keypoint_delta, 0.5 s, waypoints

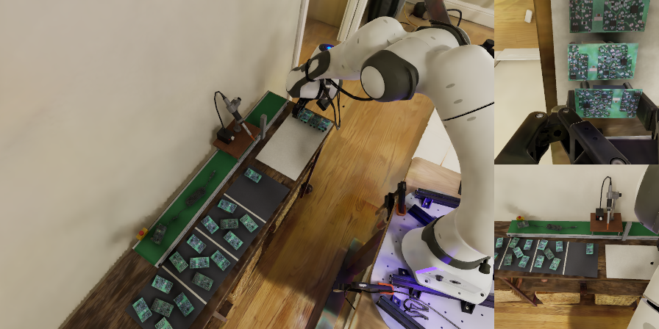R 224 960 841, -14 99 8, -57 -1 -82, 61. Camera 993, 0 86 51, 100 0 0

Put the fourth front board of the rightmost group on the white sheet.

R499506505476499470523501536
